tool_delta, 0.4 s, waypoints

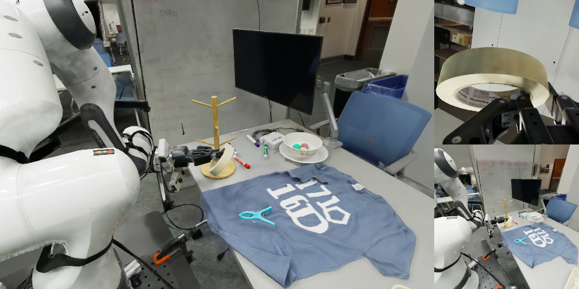R -11 425 677, 100 -6 -1, 2 21 98, 23. Camera 637, -3 50 87, 100 5 0

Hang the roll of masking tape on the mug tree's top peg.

R436591367470452488477
